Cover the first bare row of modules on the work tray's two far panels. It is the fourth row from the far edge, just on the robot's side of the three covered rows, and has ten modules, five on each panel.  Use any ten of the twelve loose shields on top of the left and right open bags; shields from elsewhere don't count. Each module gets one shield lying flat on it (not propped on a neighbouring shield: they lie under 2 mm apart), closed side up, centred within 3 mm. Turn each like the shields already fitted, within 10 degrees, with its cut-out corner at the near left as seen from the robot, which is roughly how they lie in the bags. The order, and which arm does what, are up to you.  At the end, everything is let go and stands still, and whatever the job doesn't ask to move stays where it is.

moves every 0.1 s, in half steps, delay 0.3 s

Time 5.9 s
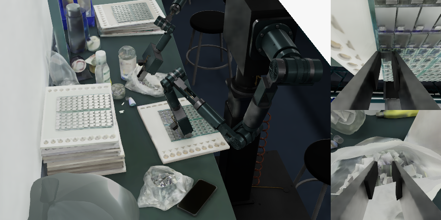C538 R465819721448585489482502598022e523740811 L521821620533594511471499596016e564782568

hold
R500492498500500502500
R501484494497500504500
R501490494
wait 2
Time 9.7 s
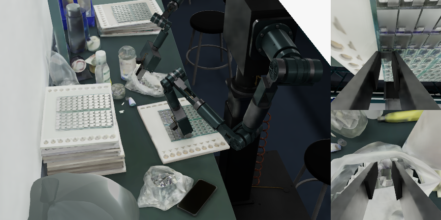C538 R463817721451586487479503598022e521738812 L521821619533594511471499596016e563782567

hold
hold
R502502502
R504502503
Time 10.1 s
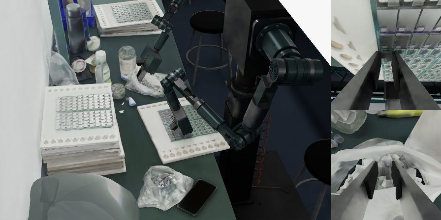C538 R464819721450586486478503598022e522739812 L521821619533594511471499596016e563782567

R504502501500500502489 L498500500500500500514e489498482
R502502500500500502489 L500500500500500500508e489498482
R502502500500500500495
R502500500500500498495
R502502500500500498495
R500502500500500500505
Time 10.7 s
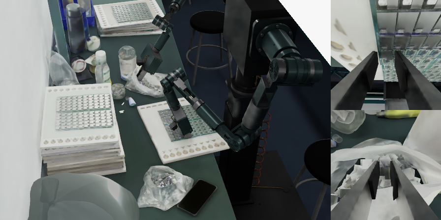C538 R464819722449585486478503598016e523739812 L521821619532594511471499596025e562782565

hold
R498492498500500498500 L500484500
R493482495501500494500 L500468500
R491456491501500494500e472472496 L489452478
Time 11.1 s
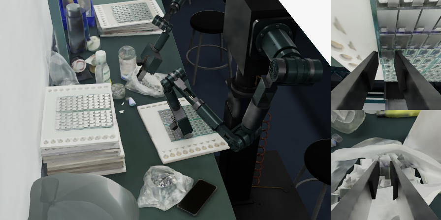C538 R464819722449585486478503598016e522738812 L521821619532594511471499596024e562782565

R494430487501498494500e468462497 L480444455500498502500e464486458
R529444452503496494500 L468460427500492502500e466486432
R567470417503496494500 L458478401500490502500
R591488394501494490500 L456488390500488500500
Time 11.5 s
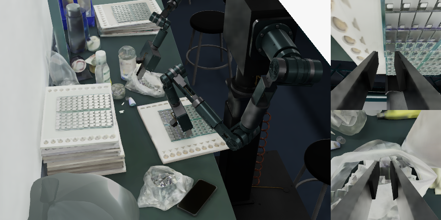C538 R464814721454588488479503598016e519737810 L520813616533594511471499596024e560781564

R592498396501494490500 L454494386498486500500
R593500393500494498500 L453496382498484500500
R591498394499494508500 L453496382500484500500
R591496394499492510500 L455498384500484500500
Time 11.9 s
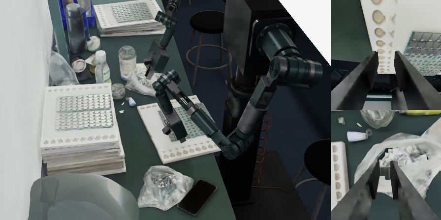C538 R478809705460591489477501597016e510742798 L512808596531594513464499593024e555778550

R597498395497494508500 L456500388498484500500
R588504400497496508500 L460508401498488500500
R576510408497496508500e512542380 L462514414500492500500
R541528429497496508500e510524421 L469526437
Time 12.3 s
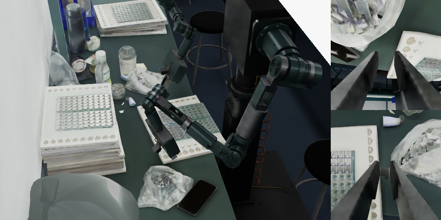C538 R496808684456589488474500597016e502750774 L502808572530594516454499589024e554775537

R508542449497496508500 L473534453
R494538473 L482528471
R494528485 L489520482
R497512493 L495510491
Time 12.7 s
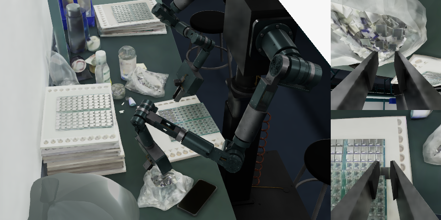C538 R507812668451586485472500596016e504758754 L495812556529594518449499586024e553772529

hold
hold
hold
hold
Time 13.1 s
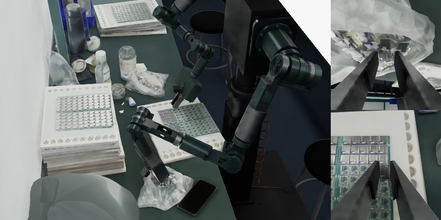C538 R506817665450585485472500596016e505760752 L493816553530594518449500586024e552771527

R495510495 L491520495
R491520491502498500500 L481538489502500498500
R495514495 L487526490
L497506495
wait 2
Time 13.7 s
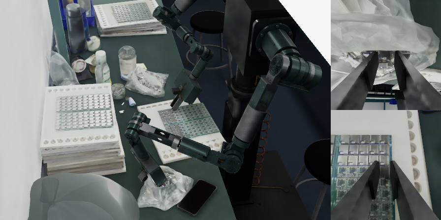C538 R505819664450585486472499596016e506760752 L491820552530594519449499586024e551770527

hold
R500500500500498500514 L500500500500500500486
R500500500500500500508 L500500500500500500486
L500500500500500500494
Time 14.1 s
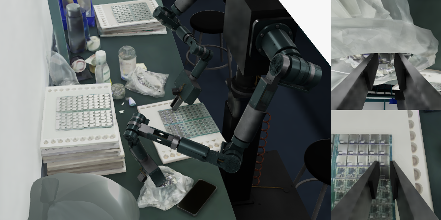C538 R505820664450585486471499596016e506760752 L490821552530593519449499586024e551770527

L500500500500500500495
L500500500500500500495
L500500500500500500505
hold
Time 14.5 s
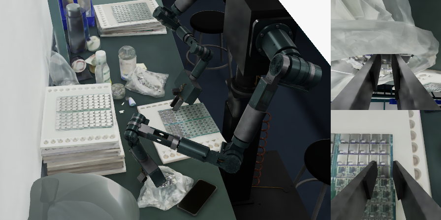C538 R506820664450585485471499596024e506760751 L490821551530594519449499586016e551770526

R500482500 L496490497
R500464500 L495480495
R483450520 L497454504500502502500
R468442540501500496500 L500430512
R444462566501504490500 L519454565500506502500
R431482581502506486500 L536484614500510500500
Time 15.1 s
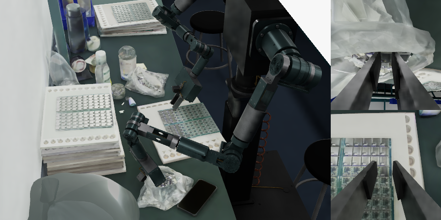C538 R505815664450585485471499596024e504758753 L490818551530594518450500586016e550769527

R423492596504510484500 L549498635502514498500
R420496599505510481500 L549500635502516500500
R420498601507510479500e499436601 L551504635500516500500
R418496601507510481500e505438590 L551504635500516500500e510520584
